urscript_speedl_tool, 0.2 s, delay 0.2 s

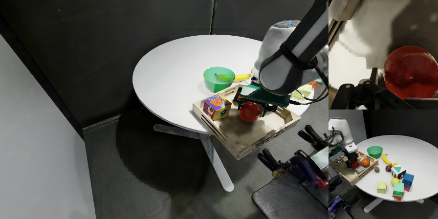R 315 518 464, 0 100 1, -88 0 48, 88. Camera 554, -6 71 70, 100 8 0

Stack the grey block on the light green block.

speedl(in_tool([0.000, 0.000, 0.000, 0.00, 0.00, 0.00]), a=5)
rq_move(0)
